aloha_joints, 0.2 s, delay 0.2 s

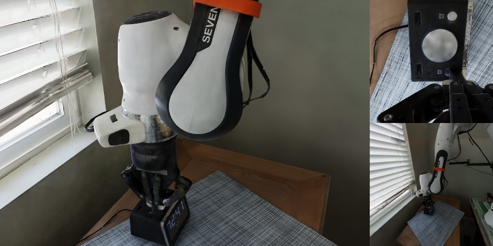R joints -27 32 12 -137 -27 167 -77, 465 -81 80, -2 1 -100, -100 4 2, 0. Camera 255 336 513, 31 -82 -48, -94 -35 0
[-0.463, 0.563, 0.206, -2.384, -0.468, 2.908, -1.342, 0.00]

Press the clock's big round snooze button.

[-0.557, 0.536, 0.253, -2.357, -0.461, 2.862, -1.401, 0.00]
